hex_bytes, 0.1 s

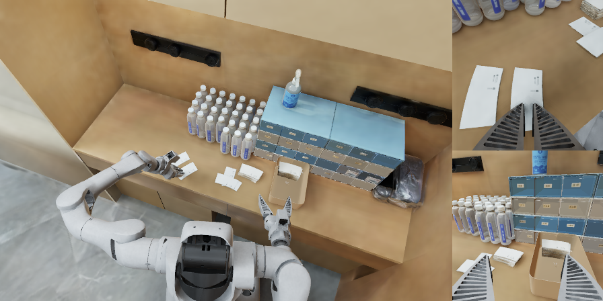R 245 1150 491, 5 36 93, 100 3 -6, 119. L -204 1332 712, 40 86 30, 60 0 -80, 13. Camera 1351, 2 84 54, 100 -3 0

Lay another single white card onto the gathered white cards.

8008008008008008000238308017D2800807806D86
